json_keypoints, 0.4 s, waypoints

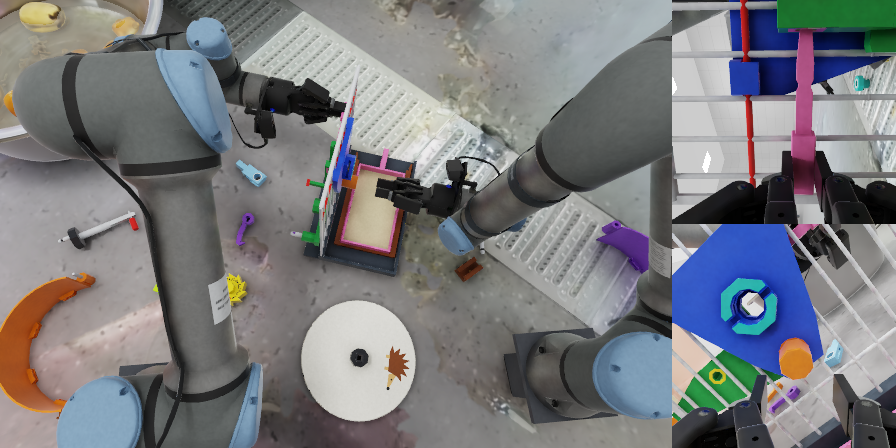R 425 -75 139, 30 96 -1, 73 -23 -64, 47. L 575 4 229, -31 -95 0, 0 0 -100, 16. Camera 43 84 973, 34 -6 -94, -8 -100 3
{"right": {"points": [389.2, -189.8, 139.6, 400.2, -67.4, 160.0, 449.2, -83.0, 117.1]}, "left": {"points": [611.6, 118.7, 229.2, 575.1, 4.4, 211.0, 574.9, 4.4, 247.0]}}

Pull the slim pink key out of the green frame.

{"right": {"points": [389.2, -189.8, 139.8, 400.3, -67.4, 160.3, 449.3, -83.1, 117.3]}, "left": {"points": [617.8, 116.5, 228.5, 581.5, 2.2, 218.3, 581.4, 2.2, 238.3]}}
